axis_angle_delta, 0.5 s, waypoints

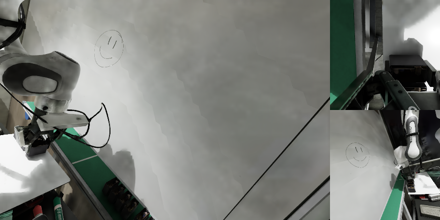R 336 34 75, -3 0 -100, -100 0 3, 51. Camera 92 -425 511, 91 34 -23, 41 -79 45

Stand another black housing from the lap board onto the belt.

position: 0.6 -2.5 1.8; rotation: -0.73 -0.66 -0.17 0.1; gripper: 1.1
